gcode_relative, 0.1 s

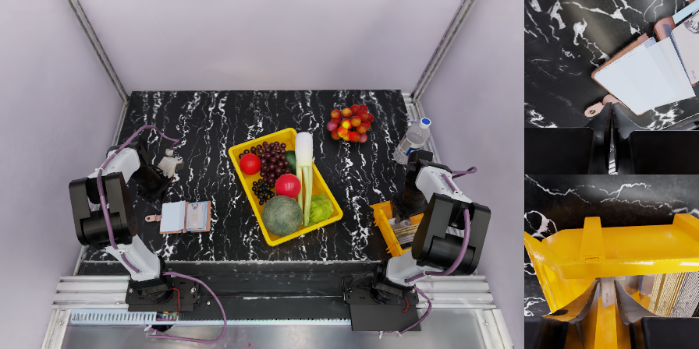R 210 -393 42, -4 -27 -96, -96 -25 11, 14. L 253 351 43, 2 -19 -98, -53 -84 15, 0. Camera -172 14 963, 50 1 -86, 0 -100 -1

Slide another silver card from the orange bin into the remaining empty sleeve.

T1 G91 G1 X0.6 Y-0.2 Z0.1 A0.0 B0.0 C0.0 S12.9
